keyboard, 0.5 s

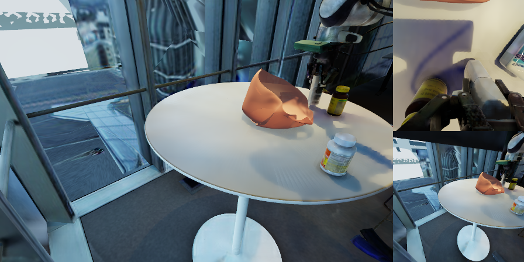R 469 245 743, -1 100 0, -19 0 98, 36. Camera 328, -1 50 87, 100 3 0

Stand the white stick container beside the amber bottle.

> a1 f9 s1 x36
